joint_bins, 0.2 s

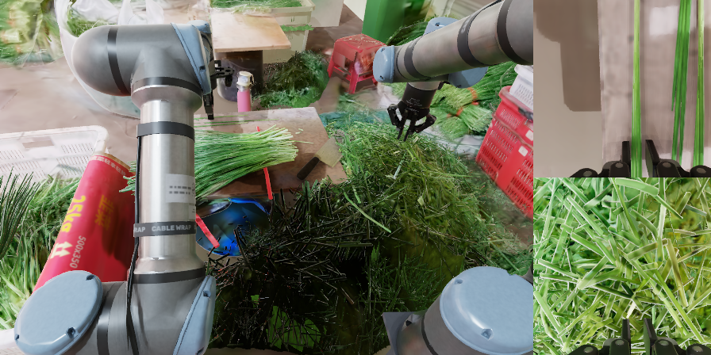R joints -86 -108 -104 -58 90 38, 570 -400 96, -1 0 -100, -57 -82 0, 15. L joints -87 -144 -57 -69 90 86, 814 214 14, 0 0 -100, -99 -12 0, 17. Camera -188 23 658, 72 -1 -69, -1 -100 0

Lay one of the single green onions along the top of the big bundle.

128 128 128 128 128 128 43 128 128 127 129 128 128 47
